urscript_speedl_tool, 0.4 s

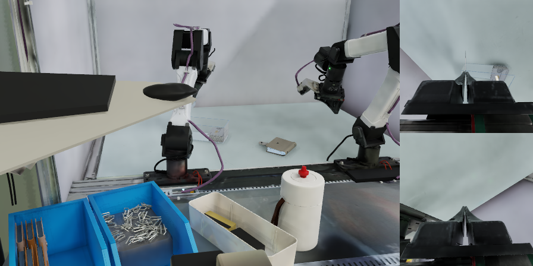R 497 410 1361, -1 92 38, 20 -37 91, 0. L -22 394 1510, -9 93 34, 93 20 -30, 0. Camera 534, 0 35 94, 100 0 0

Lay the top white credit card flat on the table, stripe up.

speedl(in_tool([0.000, 0.000, 0.000, 0.00, 0.00, 0.00]), a=5) # right
rq_move(255) # right
speedl(in_tool([0.007, -0.004, 0.071, 0.33, 0.00, 0.10]), a=5) # left
rq_move(255) # left
